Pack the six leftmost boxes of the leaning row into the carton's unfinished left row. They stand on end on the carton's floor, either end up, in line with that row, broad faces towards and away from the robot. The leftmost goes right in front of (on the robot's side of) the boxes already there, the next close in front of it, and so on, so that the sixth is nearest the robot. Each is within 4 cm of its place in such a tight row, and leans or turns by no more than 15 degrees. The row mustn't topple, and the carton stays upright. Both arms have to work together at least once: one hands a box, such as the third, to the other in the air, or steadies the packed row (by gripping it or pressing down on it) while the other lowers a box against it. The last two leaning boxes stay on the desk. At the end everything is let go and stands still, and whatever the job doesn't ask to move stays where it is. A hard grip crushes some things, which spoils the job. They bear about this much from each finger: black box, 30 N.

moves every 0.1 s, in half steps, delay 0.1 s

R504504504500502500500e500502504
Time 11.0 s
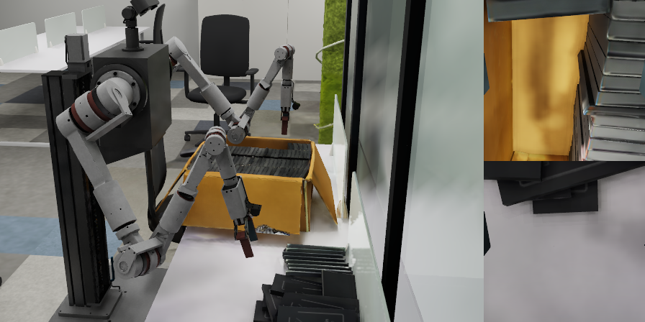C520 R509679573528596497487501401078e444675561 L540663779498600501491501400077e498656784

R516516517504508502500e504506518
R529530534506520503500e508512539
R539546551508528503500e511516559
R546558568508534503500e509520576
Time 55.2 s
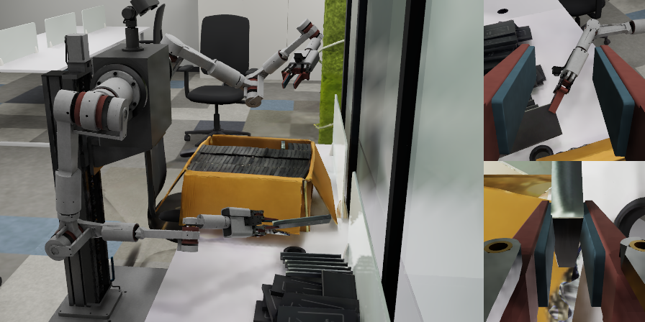C520 R527692649574529560518578441013e382685607 L539600712463536414410507542032e510622819

R496428526486482473500
R498426526485482471500
R496428526485480471500
R496426526485480471500
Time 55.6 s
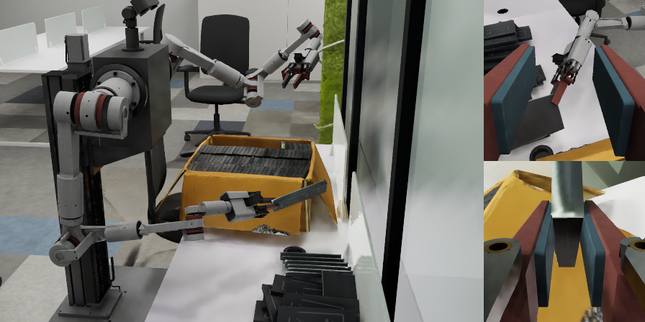C520 R526678654571522567539567437013e386686602 L539600712463536414410507542032e510622819

R496426526486482473500
R496426526486482473500
R498426526485482471500
R498426526485482471500
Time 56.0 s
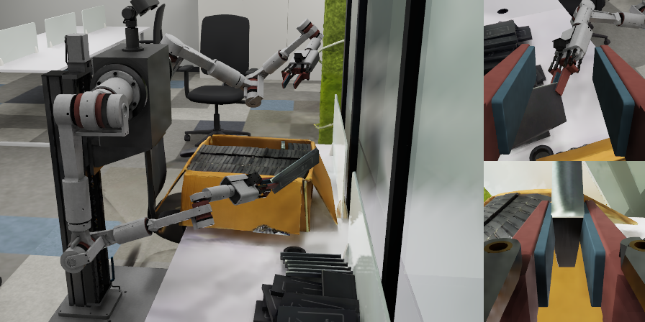C520 R526661661564515575562547437013e396688594 L539600712463536414410507542032e510622819

R496426526485482471500
R496426526485482471500
R496426526485482471500
R496426526485482471500
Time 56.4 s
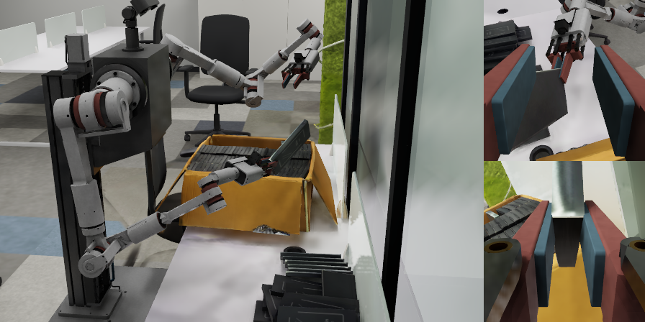C520 R525646666556511582578525443013e410689589 L539600712463536414410507542032e510622819

R496426526485482471500
R496426526485482471500
R496424526485480471500
R496424526485480471500
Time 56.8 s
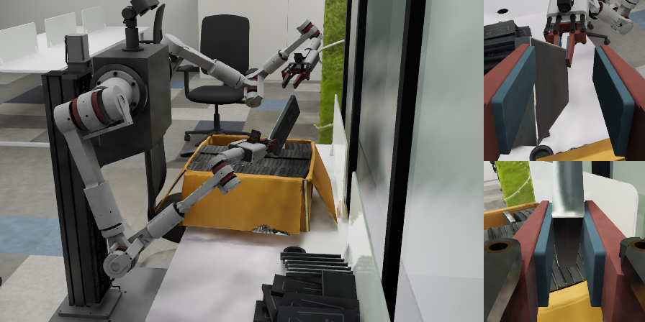C520 R524633672548510587588505452013e425687586 L539600712463536414410507542032e510622819

R499456514492490483500e556484501
R502486504e515496509
hold
hold
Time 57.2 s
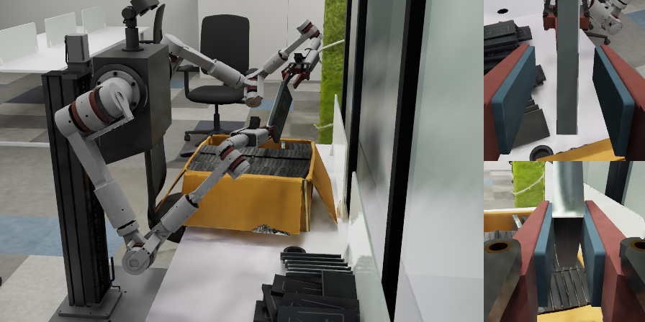C520 R523625674542510590591493458013e436684585 L539600712463536414410507542032e510622819

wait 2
R503492508
R506484518 L500500502
R508480521
R508480521 L500500502
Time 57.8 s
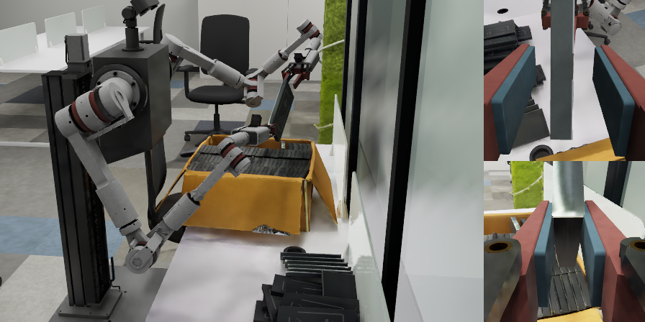C520 R524623677543510590590493458013e438684586 L539600712463536414410507542032e510622819

R503488512
R503488512 L500500502500500500494
R506486518 L500500502500500500494
R506484520 L500500504500500500494
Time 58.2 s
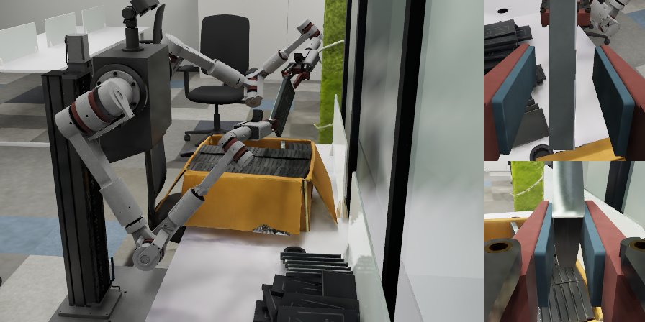C520 R525621679543510590590493458013e442683588 L539600712463536414410507542031e510622819

R505486516 L500500502500500500495e499510492
R505486514 L500500502e499510490
R503492508
R500498504 L500502500500500500494
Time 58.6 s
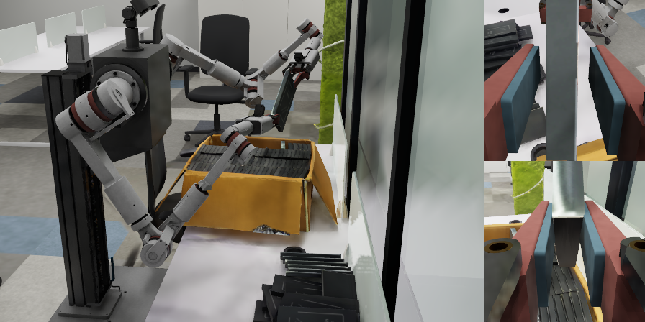C520 R526618682543510590590493458013e445682591 L539599713463536414410508542027e510622819

L500500500500500500494
L500500500500500500488
L500500500498500500488
L500500500500500500489
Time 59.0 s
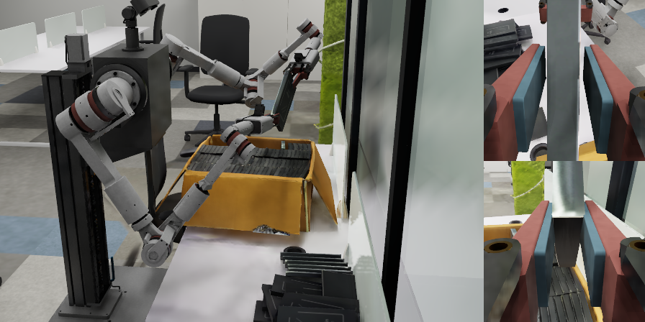C520 R526618683542510590590493458013e446682591 L539600713463536414410508542019e510622819

L500500500500500500492
L500500500500500500494
L500500500500500500495
hold
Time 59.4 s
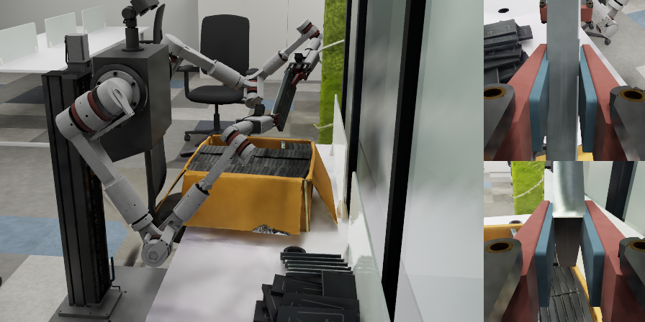C520 R527618683543510590590493458013e446682591 L539600713463536414409507542013e510623819

L500500500500500500504
R500500500500500500521
R500500500500500500521
R500500500500500500516
hold
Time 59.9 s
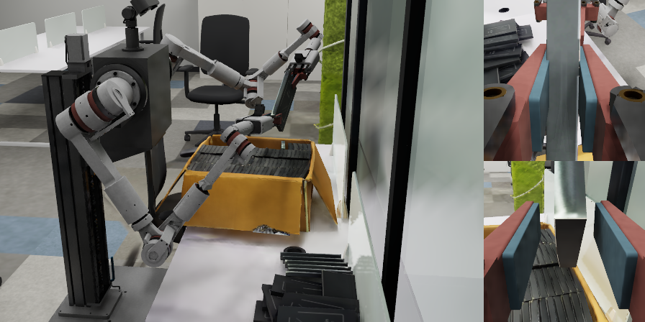C520 R527618683543510590590493458031e446682591 L539600713463536414409507542013e510623819

hold
hold
hold
R493478493500500500540 L510478525
R487456489500500500540 L521458550
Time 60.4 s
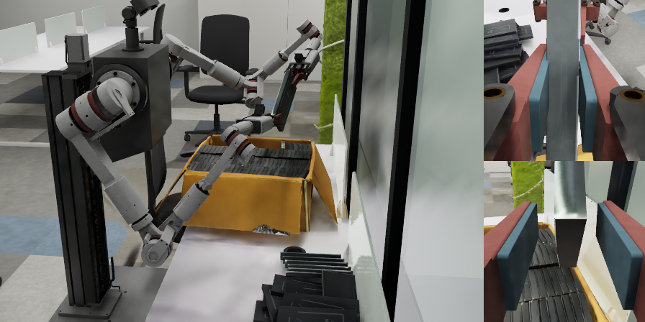C520 R526617682542510590591493458038e446681591 L539599714463536414410507542013e510622819

R491468493500500500534 L515468533
R498490496500500500516 L505490508
R500500498500500500505
hold
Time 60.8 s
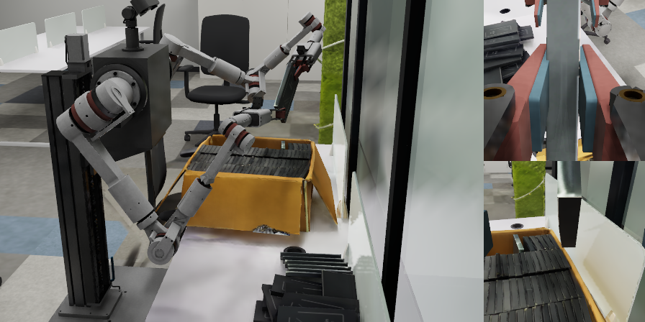C520 R525612681542510590591493458076e450679590 L541594719463536414410508542013e510618821

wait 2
L500514518506498499500e493500513
L494550571524492496500e478498546
L484588636546484494500e454492588
L475612691564476494500e432482617
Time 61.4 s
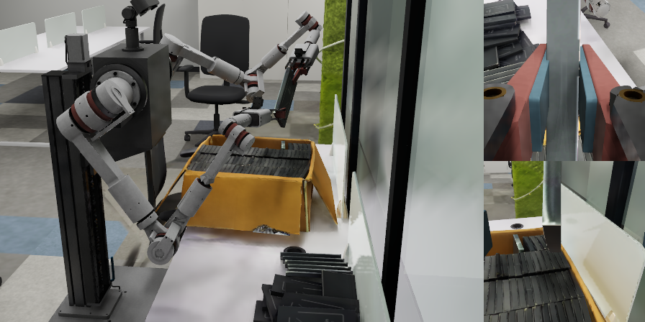C520 R525612681542510590591493458076e450679590 L540602729467547418408504539013e507617827

L464614726576470495500e415470626
L453596739578468495500e406460621
L446568724572468496500e409456603
L450542681558472499500e423460577
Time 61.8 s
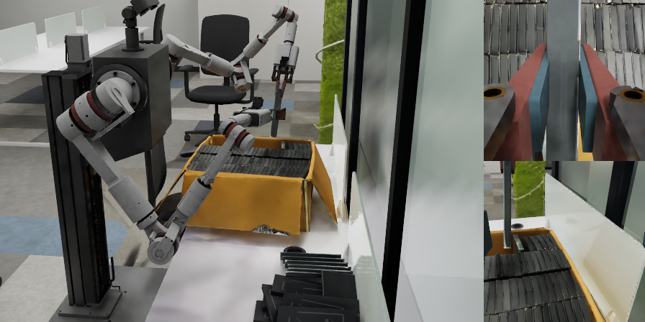C520 R525612681542510590591493458076e450679590 L530625782486588456401491513013e489611852

L466518611536482499500e452472544
L486506543514494499500e480488518
L497502508
hold
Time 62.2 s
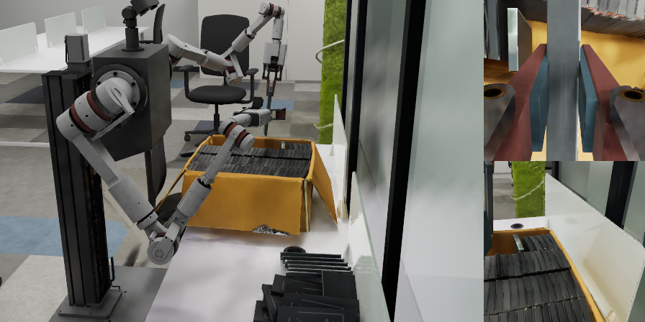C520 R525612681542510590591493458076e450679590 L526628796489594469401490504013e481607860

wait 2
L508522495e498510500
L525580484498498500500e488534501
L534650475498496502500e472562502
L528698477500496502500e458578504
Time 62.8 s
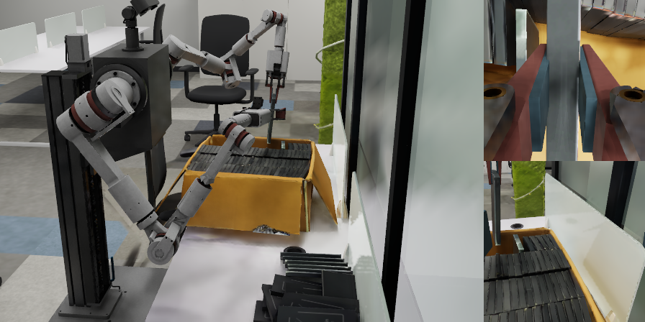C520 R525612681542510590591493458076e450679590 L530639793490594468400491503013e479612860

L509710485502500500500e448578505
L491686493504504500500e450566506
L484622497502504500500e466540503
L490548499e484516501
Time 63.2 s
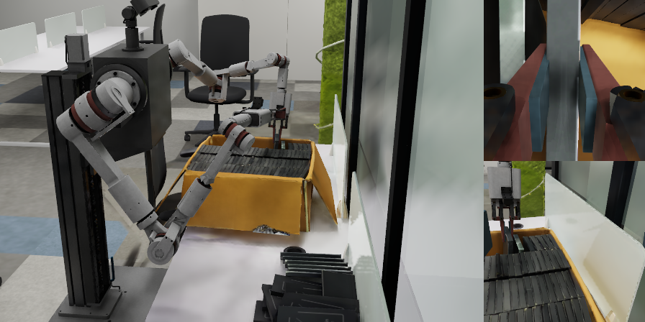C520 R525612681542510590591493458076e450679590 L532678790491595469400492504013e471625861

L496510500
hold
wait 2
L510500499e506502495
L528504498500500496500e513506489
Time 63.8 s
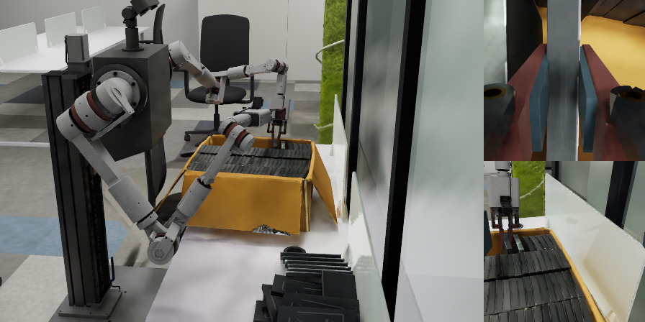C520 R525612681542510590591493458076e450679590 L532681790491595469400492504013e469627861

L532502497499500494500e513508489
L514502497e507504493
L504500498
hold
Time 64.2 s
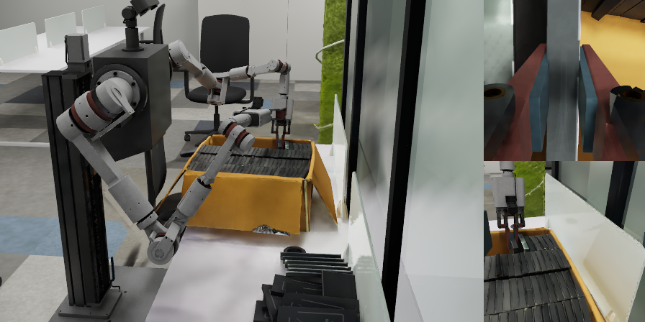C520 R525612681542510590591493458076e450679590 L536682790493595469400494504013e471628860

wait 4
L500502500
L500504500
L500504500
L500506500
L500506500
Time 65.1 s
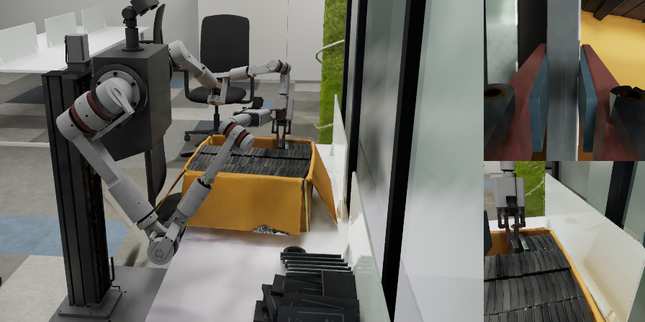C520 R525612681542510590591493458076e450679590 L537682790494595469400495504013e471628859

L500506500
L500506500
L500500500
L500500500
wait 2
R500500500520504540500 L498500500500500500514
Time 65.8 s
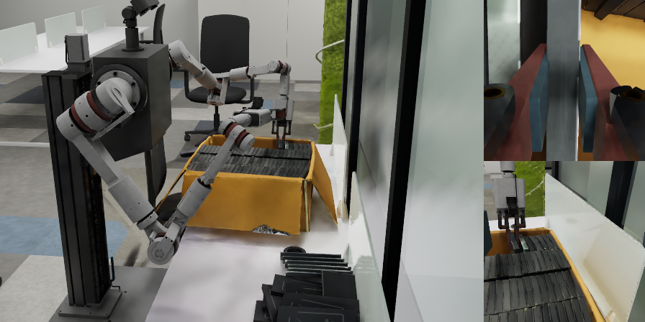C520 R525612681542510590591493458076e450680592 L537683790494595469400495504013e470629859

R500500500540510583500 L496502500500500500506
R500498502544510592500
R500496500544510592500
R498496500544510592500
